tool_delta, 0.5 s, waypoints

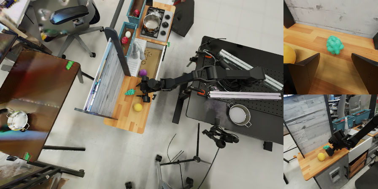R -28 955 241, -84 55 -4, -5 -1 100, 67. Camera 991, 0 98 22, 100 0 0

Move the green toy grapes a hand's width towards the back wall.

R517500472500501500519
